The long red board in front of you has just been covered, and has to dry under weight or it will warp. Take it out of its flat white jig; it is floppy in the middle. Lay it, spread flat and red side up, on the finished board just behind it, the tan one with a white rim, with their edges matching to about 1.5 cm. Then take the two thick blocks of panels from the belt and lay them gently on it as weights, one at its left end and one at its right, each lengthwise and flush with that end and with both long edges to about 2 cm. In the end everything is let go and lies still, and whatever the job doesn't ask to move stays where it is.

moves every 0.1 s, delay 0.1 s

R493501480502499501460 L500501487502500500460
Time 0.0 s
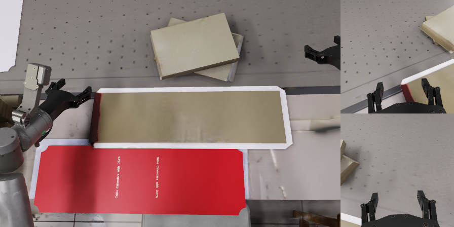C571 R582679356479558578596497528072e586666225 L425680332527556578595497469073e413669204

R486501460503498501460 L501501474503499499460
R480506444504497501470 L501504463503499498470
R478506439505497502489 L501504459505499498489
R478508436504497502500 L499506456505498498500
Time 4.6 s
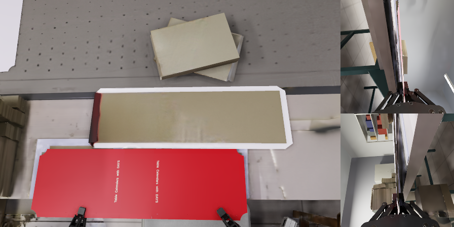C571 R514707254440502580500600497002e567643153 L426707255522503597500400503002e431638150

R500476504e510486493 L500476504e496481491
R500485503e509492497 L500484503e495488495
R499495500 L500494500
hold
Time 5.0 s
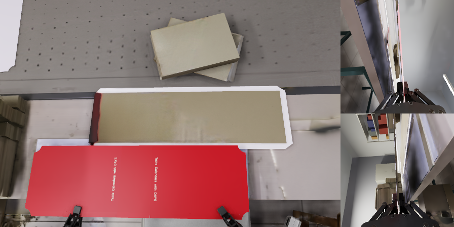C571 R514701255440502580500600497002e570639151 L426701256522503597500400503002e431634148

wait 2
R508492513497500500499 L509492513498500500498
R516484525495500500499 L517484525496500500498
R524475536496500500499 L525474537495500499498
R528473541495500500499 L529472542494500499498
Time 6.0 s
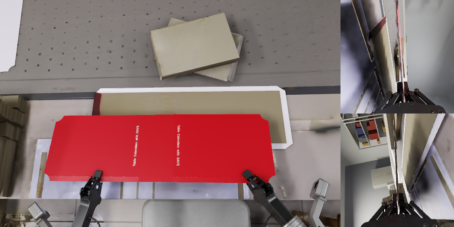C571 R533689280440516579499598479002e576644156 L445689282522521595501402522002e433637149

R533486551496500499499e511530532 L533484551496500499498e496541525
R533487551496500499499e515529537 L533485552496500499498e493545532
R528498542497500499499 L527495542498501499498
R521508532498500499499 L521505532499501499498
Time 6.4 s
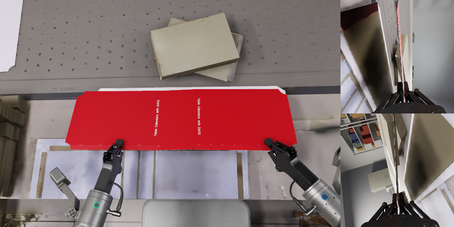C571 R546686298440522577499596472002e581653167 L458686300522528594501404528002e433650158

R511524516 L511522517
R505531507 L504529507e491510512
R501530501 L501530501e488505508
R501524501 L501525501
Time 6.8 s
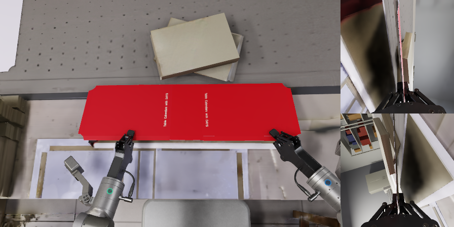C571 R548697302440524577500595470002e583657174 L461696303522529593501404530002e433657164

R502513500501501500517 L500514500500500500516
R503506498501501500517 L500506497500500500516
R502503498497503495528 L500503497496500502528
R502506498493506489517 L500507497491501504518e491500502
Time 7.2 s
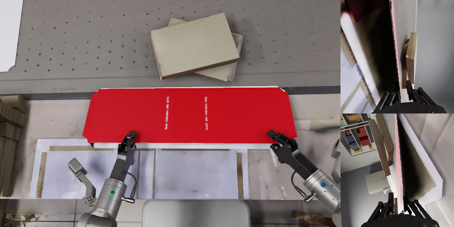C571 R549701301443527577503595468022e581658173 L461701302522532592502405532022e431658166

R499504499491508486510 L501505500488501505510e489504507
R498506500490509484500 L502506503487502505500
R496503499492509485500 L502502503489502505500
R495501497493508487500 L501500501490501505500
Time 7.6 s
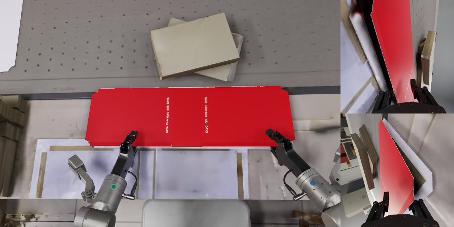C571 R550705301462550578519587454032e577657169 L461705302520550584510414549031e429659167

R496499489496504494500 L502498492495500502500
R497497483 L502497486
R501501479 L501502479
R502501479 L500502478
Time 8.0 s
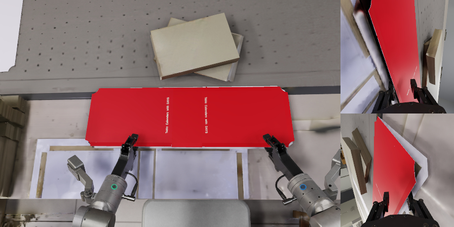C571 R548704295467554577521584450032e574655165 L461704297519554582512416552031e428658166

R502501487 L500501486
R501501495 L499501495
hold
hold
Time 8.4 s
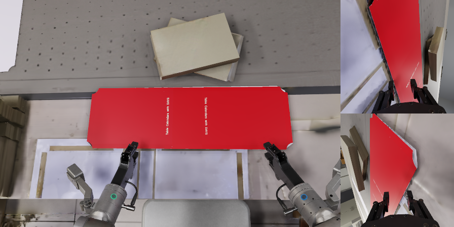C571 R548705292467555577521584450032e574652162 L461704294520554582512416553031e428654163

hold
R500481503500498499468 L499482502499500501468
R500463505499497499468 L499465505500499500468
R500471505500498499480 L500471506502499499480
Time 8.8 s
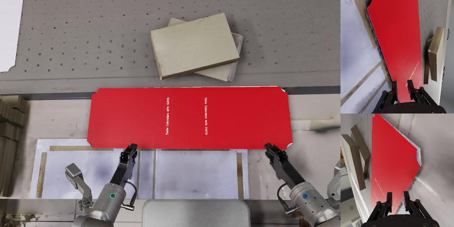C571 R548698293466556575522583449001e574652162 L461698294519555581512417554001e428654163

R501489503 L500490503e507501499
Le506501499
hold
hold
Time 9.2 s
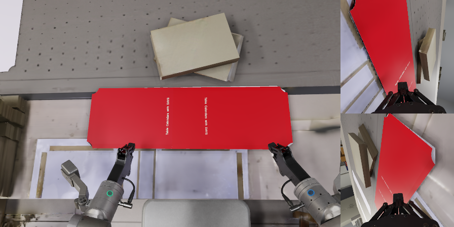C571 R548695293466555576523583450000e576653164 L461695295519554582511416553000e429656164

hold
R496489521498497499500 L500490518
R496489521498497499500 L500490518
R498489515 L501491512e506509509
hold
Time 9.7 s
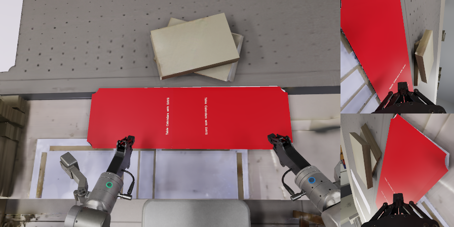C571 R547692299464557574525582449000e577656169 L461693299519554582511416553000e430659167

hold
hold
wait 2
R496498519498498499500 L500497515498499501500
R492495537497497498500 L500493529497498501500
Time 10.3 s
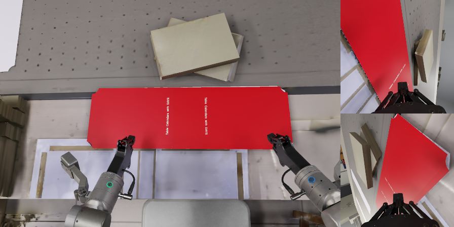C571 R547694300464560572526580447000e578659174 L461694300518557580512418556000e432662171

R491488550500496498500 L502486540498498501500
R490488551500495498500 L503488539498499501500
R489492559498495498500 L504490547499499500500e498524559
R487494566498494498500 L503495553499498500500e496520564
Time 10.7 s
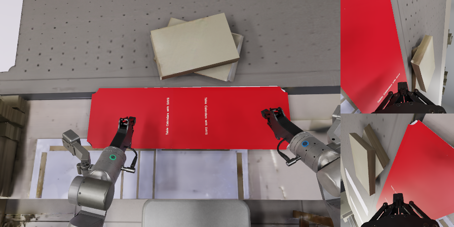C571 R544692320461563567532577445000e581667198 L462691316515561578511421560000e434671190

R487494571499494498500 L503495556499498500500
R488495571498494497500 L504496556498499500500
R487495570497494498500 L504496556498499500500
R486494570498495498500 L503496556499498500500e498497560
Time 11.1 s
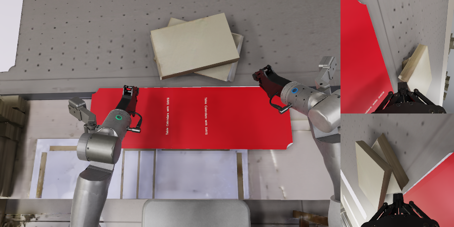C571 R540691347457568560540574445000e580666230 L463691338513563576511423563000e436675214

R487496569498495498500 L504498554499498500500e496492557
R486497569497494498500 L502500554498499501500
R489500557497495498500 L502503545498499501500
R491500545498496499500 L503505536
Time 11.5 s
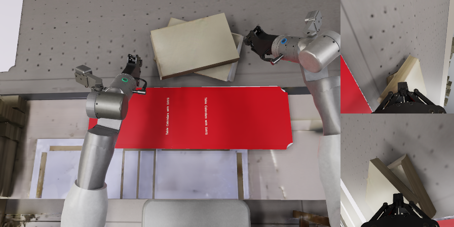C571 R536692373455572553546570445000e575656255 L465691358510566575509424565000e437673233

R495501524 L503504518e497493517
R498499509 L502501505e494497507
hold
hold
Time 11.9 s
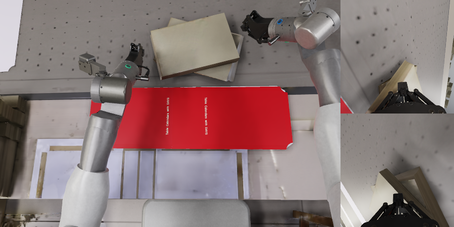C571 R535693379454572552547569445000e572648264 L466692362510566575510425565000e437671239

R498499500
R498499500
hold
hold
hold
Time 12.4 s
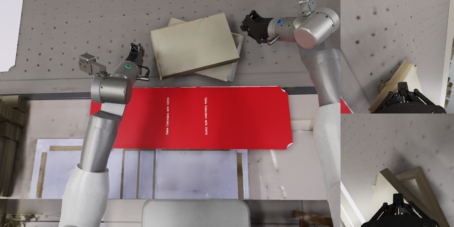C571 R535692379454572552547569445000e572649264 L466692362510566575510425565000e437671239

R501510501 L503510501
R502520501 L505520501499499500500
R499525498 L506527499
R496523498 L508525500e497500498
R490516496 L510518501e495499502
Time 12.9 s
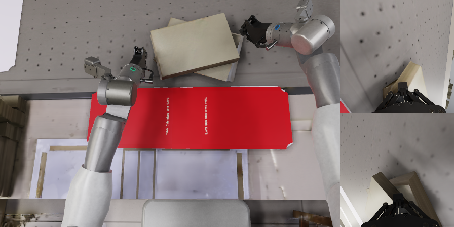C571 R534700379454572552547570446000e571649264 L468700363510566575508425565000e438671239

R488510495 L512510502
R484503496501498501500 L516501503501502499500
R482499496501497502500 L519498501501503498500
R484497496500497502500 L517496500501503498500
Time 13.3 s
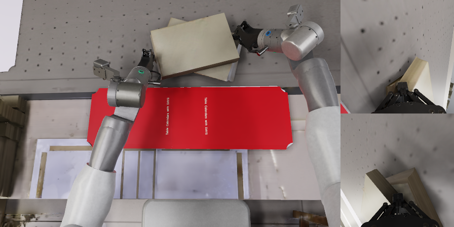C571 R529703378453571552548570447000e569650263 L473702364511566575509425565000e437671240

R483496496500497502500 L517495500501503498500e494497505
R483490497501498502500 L516490501501503498500e492496506
R483485498501498503500 L515485501501504499500
R483478499501497503500 L515477502502504499500
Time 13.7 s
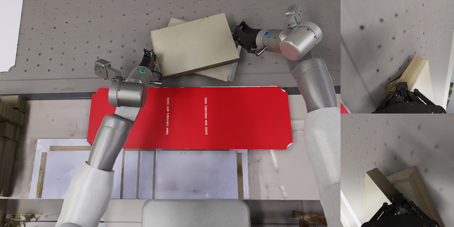C571 R529702378454572552548570446000e569650263 L473702363511567574509425566000e436670241

R483474499501497503500 L515472502502503499500
R483478500502497504500 L515478502502503498500
R484487499501497504500 L515486502503503498500
R484492498501497504500 L515492501502503498500
